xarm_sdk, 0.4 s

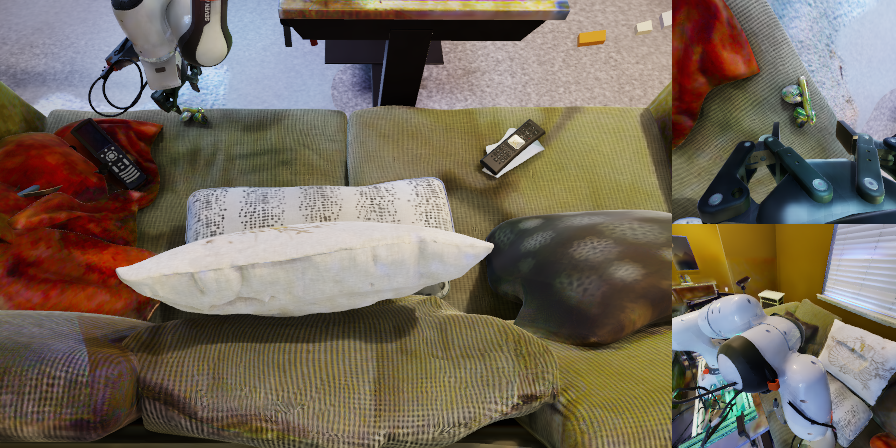R 190 -553 96, -16 0 -99, -83 54 14, 69. Camera 982 -187 982, -45 0 -89, 0 100 0
arm.set_servo_cartesian([190.1, -552.9, 96.1, 172.2, -5.3, -122.5])
arm.set_gripper_position(668)

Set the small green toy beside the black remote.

arm.set_servo_cartesian([197.3, -555.9, 90.4, 172.0, -4.7, -122.2])
arm.set_gripper_position(671)
